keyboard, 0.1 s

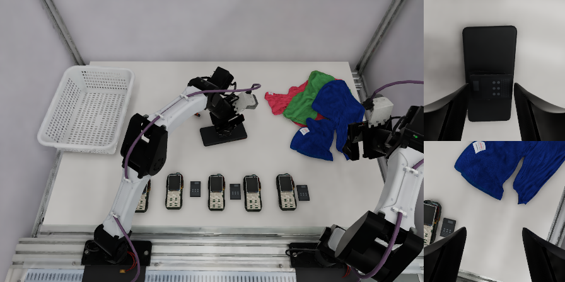R 408 775 437, -19 72 67, 97 2 26, 70. L 39 906 590, 49 87 11, 24 -1 -97, 53. Camera 964, -1 86 50, 100 1 0

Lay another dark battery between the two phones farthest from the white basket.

L> d15 r1 s27 e2 x11
